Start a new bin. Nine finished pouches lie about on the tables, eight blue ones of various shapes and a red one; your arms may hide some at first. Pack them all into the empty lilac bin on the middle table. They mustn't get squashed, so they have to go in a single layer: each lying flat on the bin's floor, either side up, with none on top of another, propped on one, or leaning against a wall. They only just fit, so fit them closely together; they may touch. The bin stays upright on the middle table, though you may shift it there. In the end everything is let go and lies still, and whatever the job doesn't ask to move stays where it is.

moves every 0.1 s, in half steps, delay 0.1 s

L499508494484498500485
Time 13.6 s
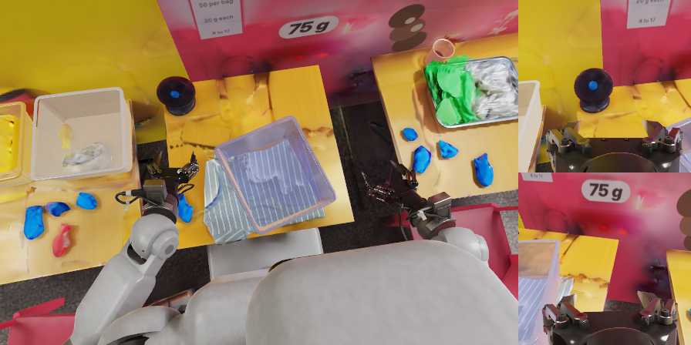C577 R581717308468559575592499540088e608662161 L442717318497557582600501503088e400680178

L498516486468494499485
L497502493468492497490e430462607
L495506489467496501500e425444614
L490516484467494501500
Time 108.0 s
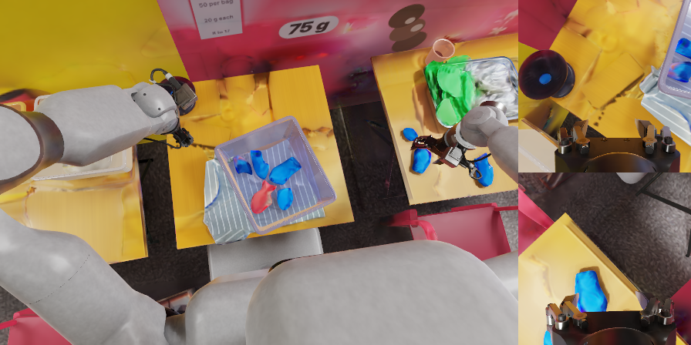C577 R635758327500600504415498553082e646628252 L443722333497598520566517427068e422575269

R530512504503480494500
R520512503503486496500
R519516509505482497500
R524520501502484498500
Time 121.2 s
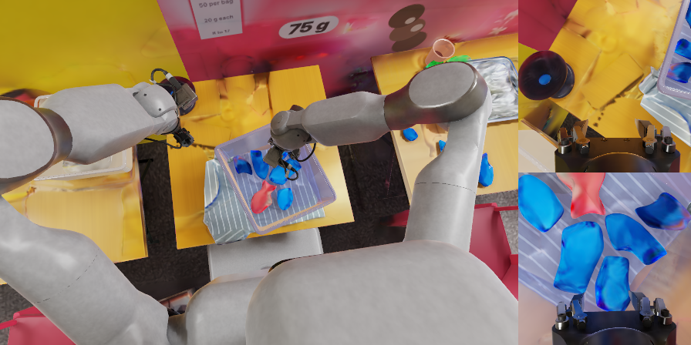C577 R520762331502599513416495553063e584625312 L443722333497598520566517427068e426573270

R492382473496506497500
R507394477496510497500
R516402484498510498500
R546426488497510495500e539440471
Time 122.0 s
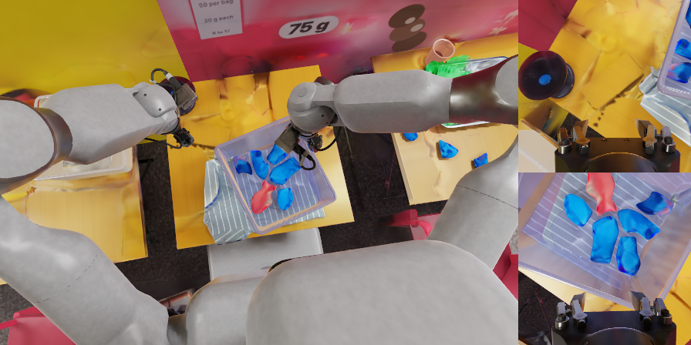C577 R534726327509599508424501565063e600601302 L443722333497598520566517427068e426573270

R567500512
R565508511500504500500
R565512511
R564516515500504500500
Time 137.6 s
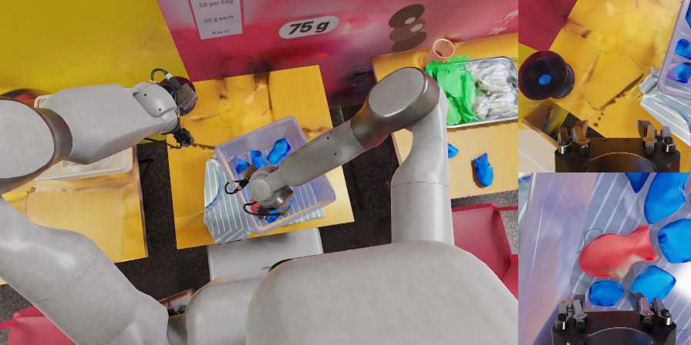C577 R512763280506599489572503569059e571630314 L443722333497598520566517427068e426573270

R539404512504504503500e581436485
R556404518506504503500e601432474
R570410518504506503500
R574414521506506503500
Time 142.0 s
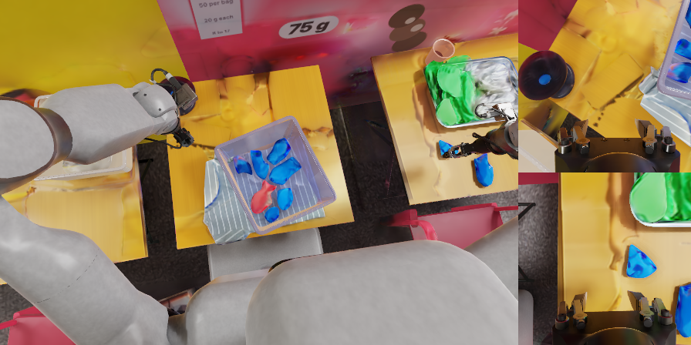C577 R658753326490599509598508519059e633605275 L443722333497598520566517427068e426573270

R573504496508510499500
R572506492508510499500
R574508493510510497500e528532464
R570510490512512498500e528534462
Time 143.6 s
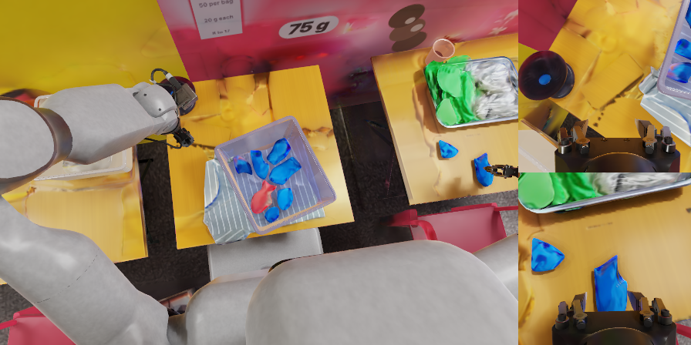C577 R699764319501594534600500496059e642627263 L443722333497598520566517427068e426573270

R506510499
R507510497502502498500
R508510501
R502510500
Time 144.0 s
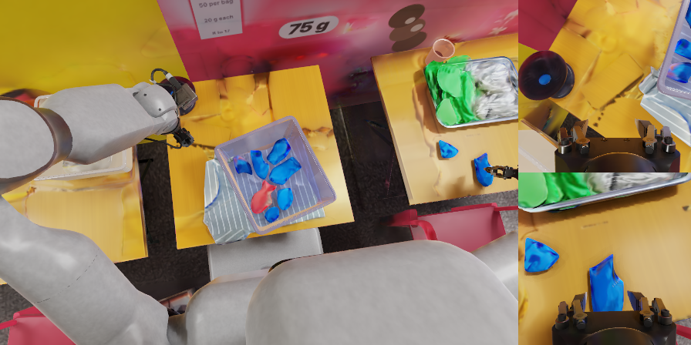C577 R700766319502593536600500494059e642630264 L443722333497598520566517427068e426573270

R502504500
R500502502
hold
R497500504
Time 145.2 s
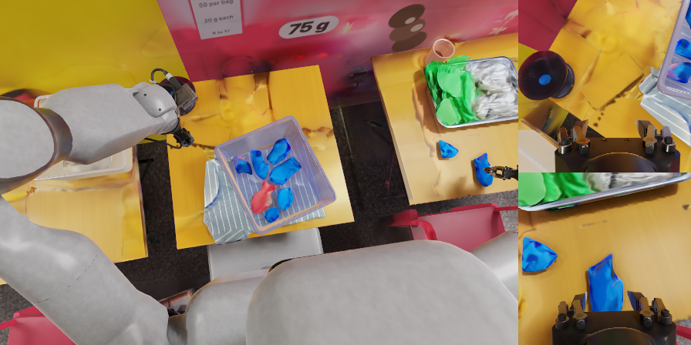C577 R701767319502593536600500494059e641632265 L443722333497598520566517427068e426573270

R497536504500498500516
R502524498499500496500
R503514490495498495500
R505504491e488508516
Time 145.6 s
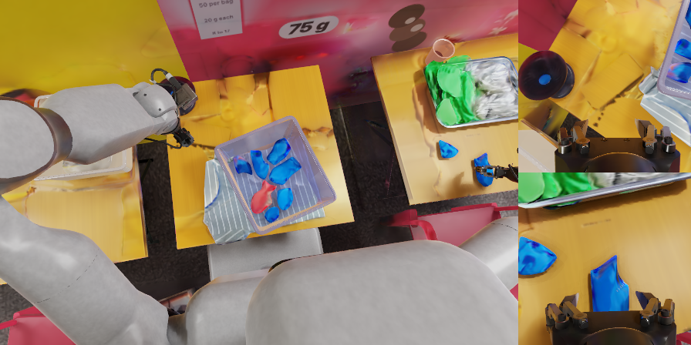C577 R700773321503593537600499495083e636639273 L443722333497598520566517427068e426573270

R503502492e490506513
R501504492
R501502494
R501502496
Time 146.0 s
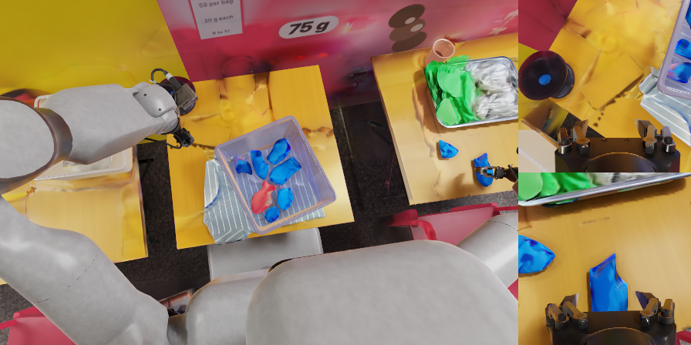C577 R700774321503593536600499495083e635640275 L443722333497598520566517427068e426573270

R503500496
R503500496
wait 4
R500508502499508494500
R502514502500516488500
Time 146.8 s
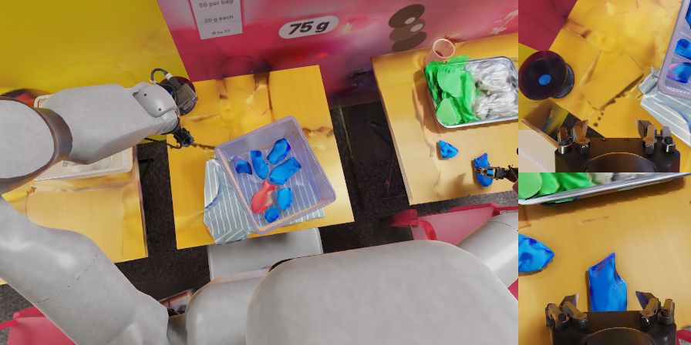C577 R700774321503593536600498495083e635640275 L443722333497598520566517427068e426573270

R489514506501512494500
R489512505500506498500
R498510502
R495512505500502498500
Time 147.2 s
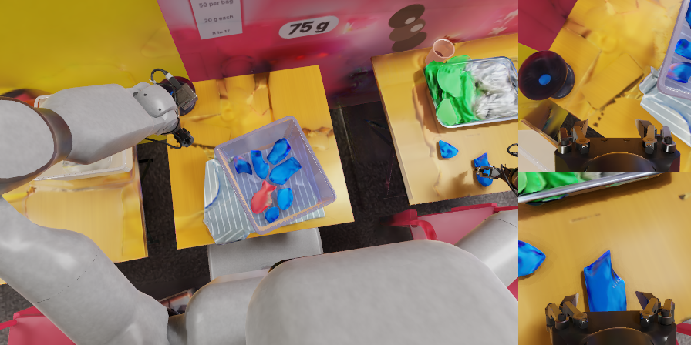C577 R701776320512593535599492486083e634638277 L443722333497598520566517427068e426573270

R499514504
R497512506500502498500
R501504506
R497500508
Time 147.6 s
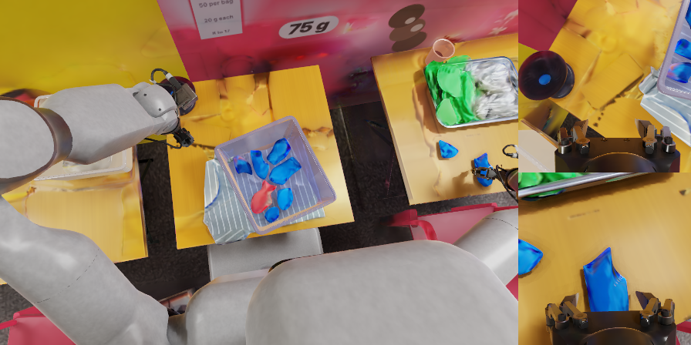C577 R701779320515593534598490484083e633639277 L443722333497598520566517427068e426573270

R497500506
R497500506
R497498506
R499498504
hold
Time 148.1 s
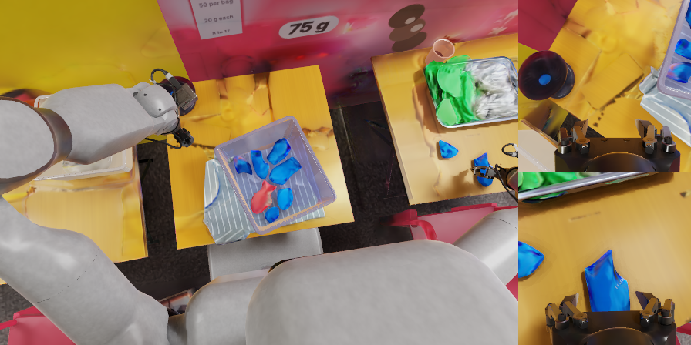C577 R701779321515593535598490484083e633639278 L443722333497598520566517427068e426573270

hold
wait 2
R500500500500500500460
R500500500500500500460
R500500500500500500460
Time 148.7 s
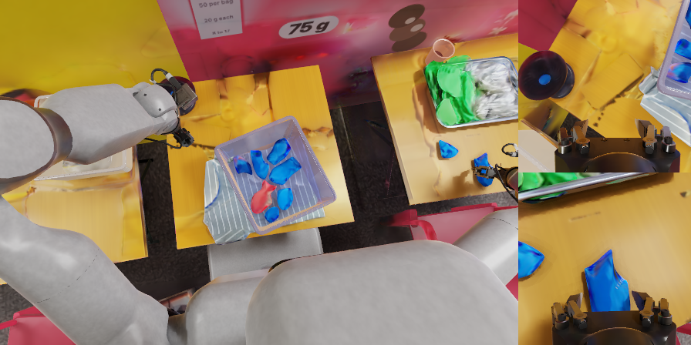C577 R701779321515593535598490484072e633639278 L443722333497598520566517427068e426573270

R500500500500500500478
R500500500500500500489
R500500500500500500489
R500500500500500500489
R500478500
R500456500
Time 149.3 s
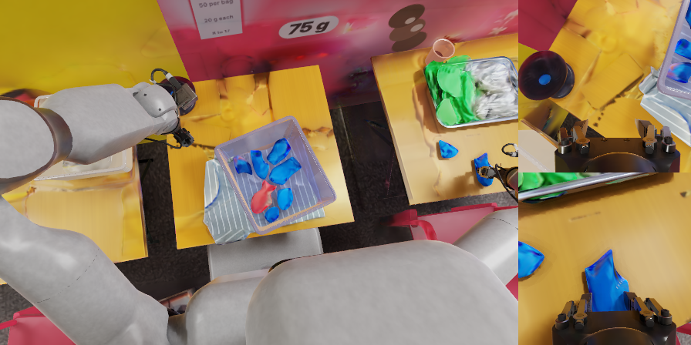C577 R701778321514593534598490485043e633637277 L443722333497598520566517427068e426573270

R499422510496502501490
R491400519492504501490
R481390546490506499490e497392495
R467398550484506500490e483406508
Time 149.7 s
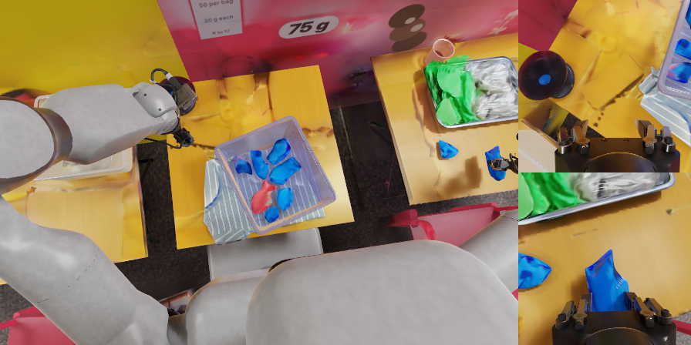C577 R700761323516594529598489483043e634622278 L443722333497598520566517427068e426573270

R444412565486506498490
R431426561487504494490
R449464529492502499490
R483492504
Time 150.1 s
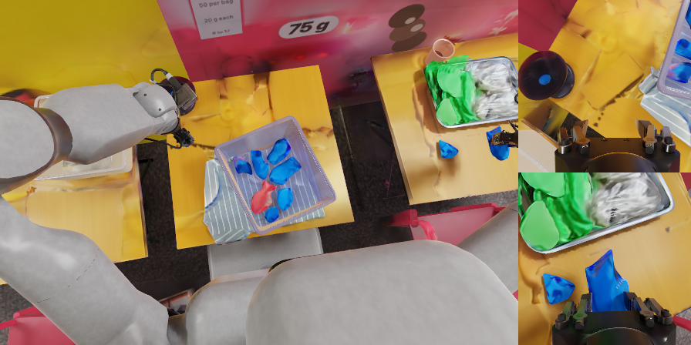C577 R690744336519596519597484481043e628606282 L443722333497598520566517427068e426573270

R502506486
R499504494
hold
hold
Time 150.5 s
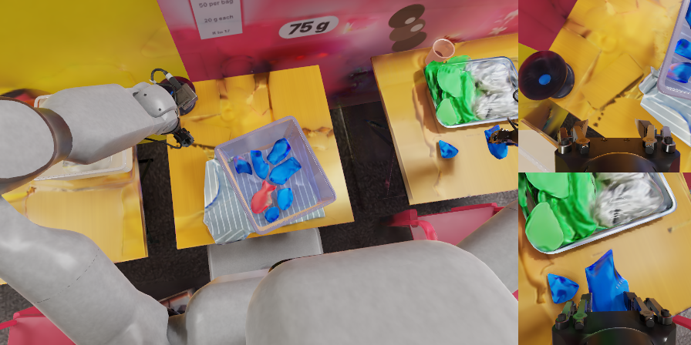C577 R689744335519597518597485481043e627604282 L443722333497598520566517427068e426573270

hold
hold
R471498506498500498490
R442496512497500493490
R422494521
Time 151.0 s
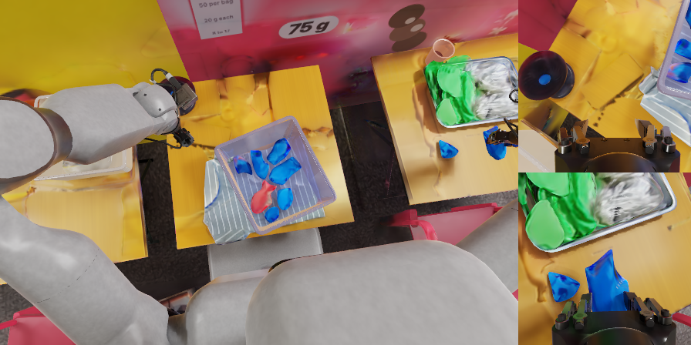C577 R686744335521596517596482481043e625603283 L443722333497598520566517427068e426573270

R421496513496500497490
R424496507
R420496509498498498490e481472503
R425496503498496498490
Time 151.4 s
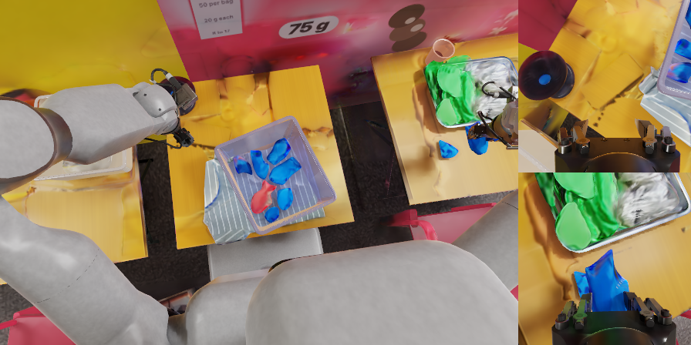C577 R672743338524596515596479481043e619596286 L443722333497598520566517427068e426573270

R419494502
R423490499498496502490
R424490493
R424488491498496500490
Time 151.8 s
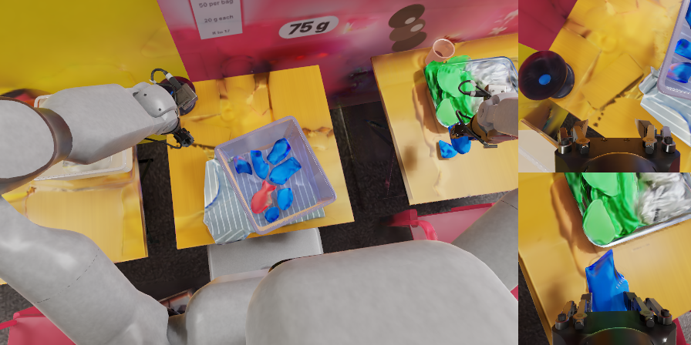C577 R657741337525596514596478483042e616590287 L443722333497598520566517427068e426573270

R423488489500494502490e501474482
R423488489500494502490e509478477
R425488485499496504490
R423486487501494504490
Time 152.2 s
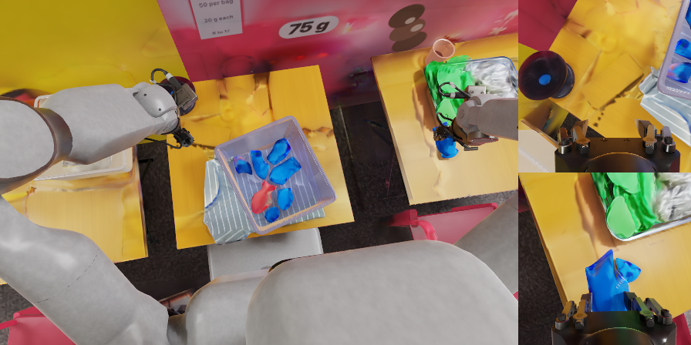C577 R643739335524596514596478486042e614585284 L443722333497598520566517427068e426573270

R427484487502494502490
R424486483500494502490
R426484483502494502490e511484477
R426484481501494504490e520488473
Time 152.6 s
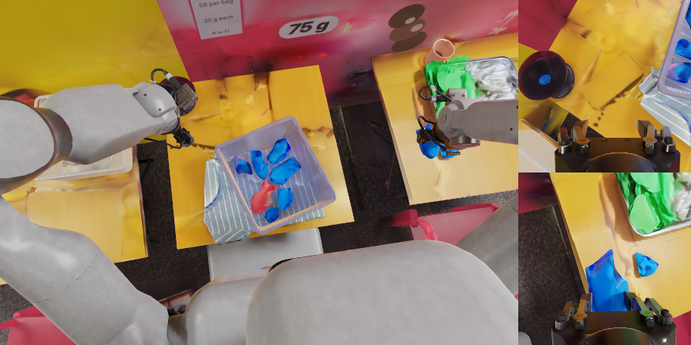C577 R629736332523596516597479489042e612580283 L443722333497598520566517427068e426573270

R424486483501494504490
R425484485504494503490
R426484481504492503490e509490483
R426486479501492504490e515496482
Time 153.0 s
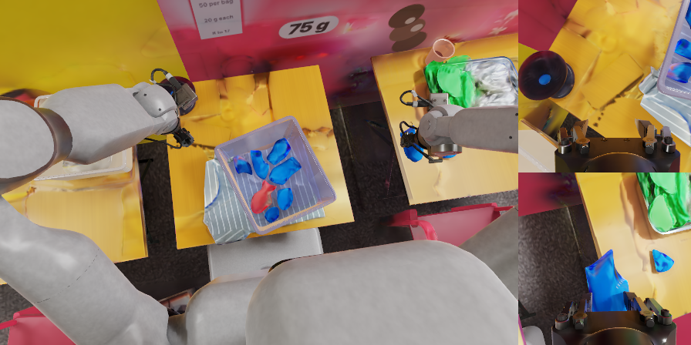C577 R616733329521596518598480492042e613578280 L443722333497598520566517427068e426573270

R424486481501494504490
R430484484503494505490
R430486482503492505490e512500490
R430486480502494502490e516508490
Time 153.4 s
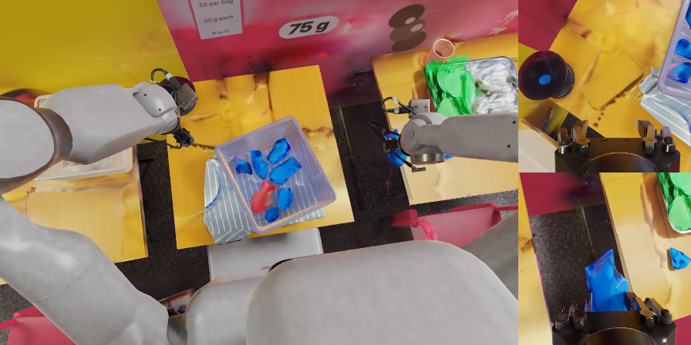C577 R602730324518596520598482496042e613576277 L443722333497598520566517427068e426573270

R426486481501494504490
R426484481503492505490
R428486479502492502490
R427486477502492502490e512518504
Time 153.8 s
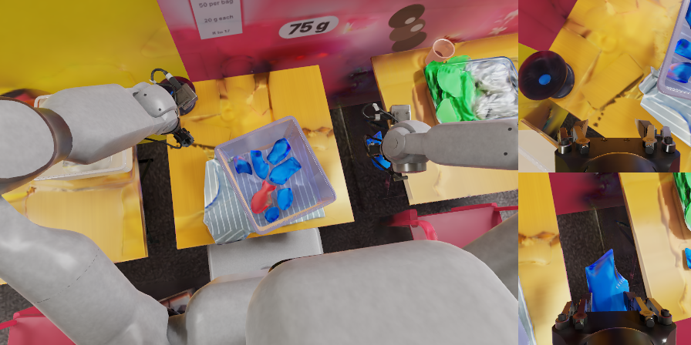C577 R587727320515596523599484500042e615577277 L443722333497598520566517427068e426573270

R430486482504492503490e522524503
R428488479501494506490
R428486479501494504490
R430486482504492503490
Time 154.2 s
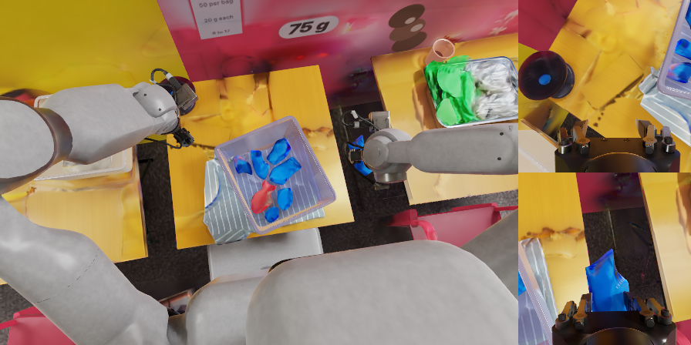C577 R573724316512596525599486504042e615580279 L443722333497598520566517427068e426573270

R428490478502492502490e502532525
R429494476502492502490e508544529
R423496477501494504490
R427496475501494504490
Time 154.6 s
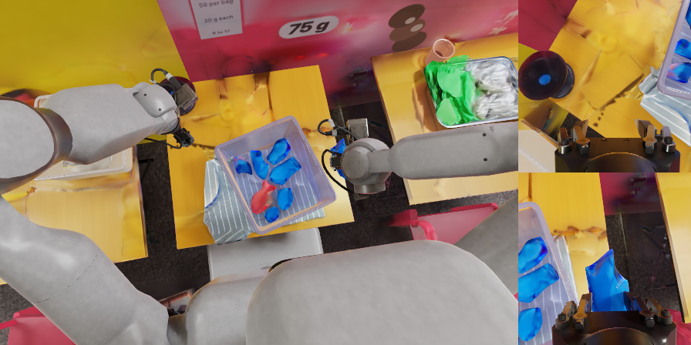C577 R561722313510596527599487508042e614584284 L443722333497598520566517427068e426573270

R430500478504492503490e480538542
R433504474504494503490e481554546
R429514472503496505490
R433518472504494503490
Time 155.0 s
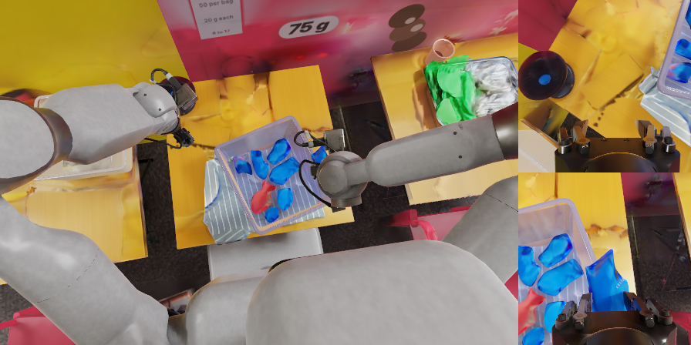C577 R545723307507595530599489511042e606592295 L443722333497598520566517427068e426573270

R443534472504496501490e451574558
R451546475504498499490e457596556
R467562475502500500490
R482566487504500501490
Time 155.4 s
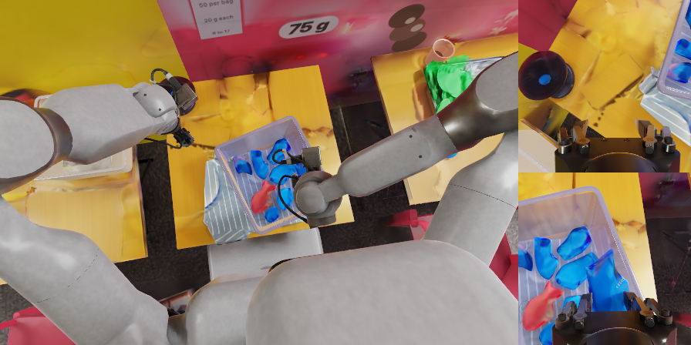C577 R534730302506594534599489513042e595605306 L443722333497598520566517427068e426573270

R501572490504502499490e474578525
R507572495504504499490e488582516
R513574494503506496490
R510572499
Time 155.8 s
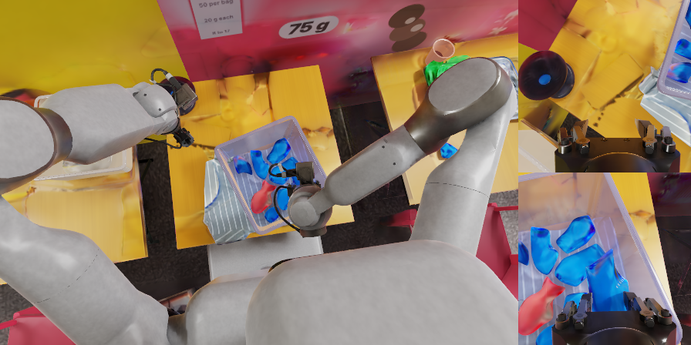C577 R534744300507593536599488511042e589620311 L443722333497598520566517427068e426573270

R510572501
R508564503e498558500
R505540505e505542497
R506532501
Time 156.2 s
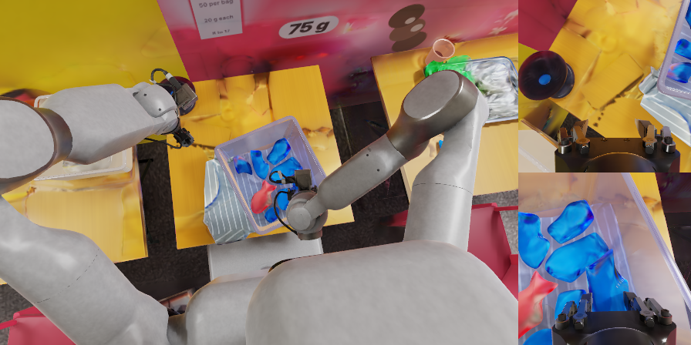C577 R535757299508592537599487510042e585630312 L443722333497598520566517427068e426573270

R502532502
R504532501
R503526505
R501520504
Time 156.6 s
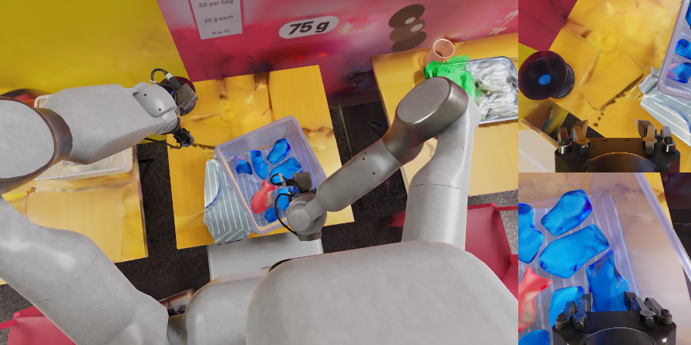C577 R536763299509593537599487510042e585636312 L443722333497598520566517427068e426573270

R501516504
R499514504
R499514504
R500514502
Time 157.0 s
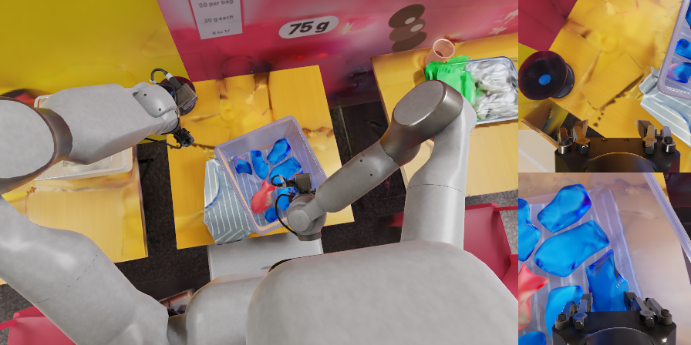C577 R537767299509593537599487510042e584638312 L443722333497598520566517427068e426573270

R502514502
R499510504
R499504506
R499502504
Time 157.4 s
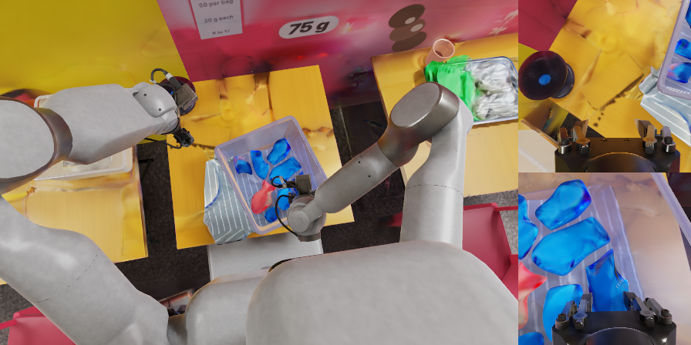C577 R537769299509593537599487510042e584640312 L443722333497598520566517427068e426573270

hold
hold
hold
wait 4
R500500500500502500524
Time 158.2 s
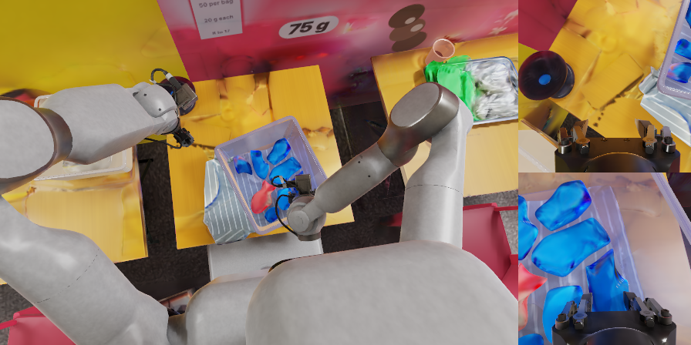C577 R537769299509592537599487510042e584640311 L443722333497598520566517427068e426573270

R500500500500502500524
R498498500500500500517
hold
hold
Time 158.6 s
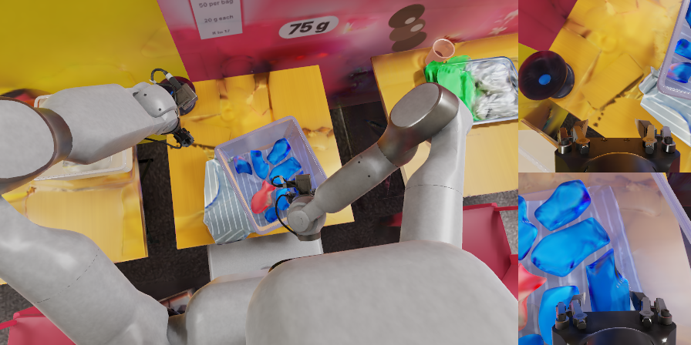C577 R537769299509592537599487509064e584640312 L443722333497598520566517427068e426573270

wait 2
R496478499
R494456499
R484422498
R481396493
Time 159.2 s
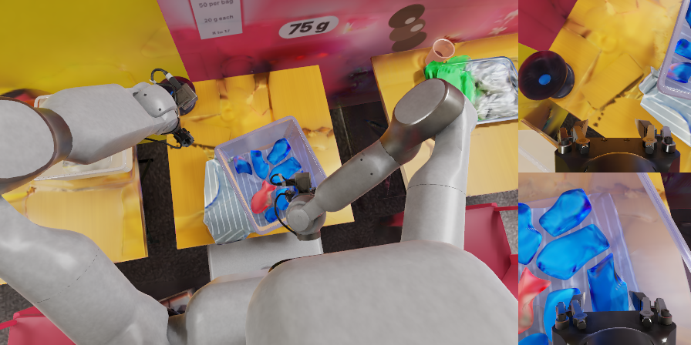C577 R536765299509592537599487509064e584637312 L443722333497598520566517427068e426573270

R475384494498496500500
R477386495494496497500
R489396505494496499500
R502406512496494501500
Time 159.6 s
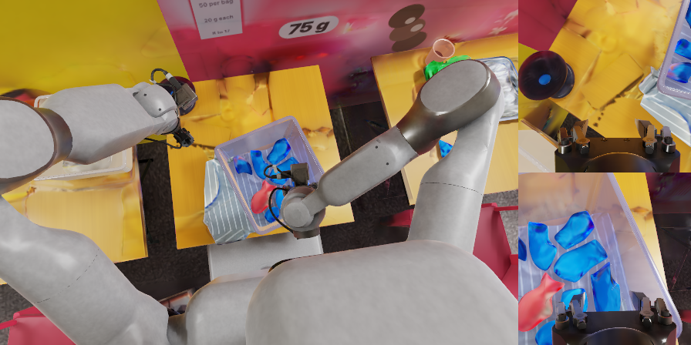C577 R533743298511593535598484510064e587622311 L443722333497598520566517427068e426573270

R535428523494496499500
R558442535494496499500
R568466536494498501500
R565486528494498501500e599490429
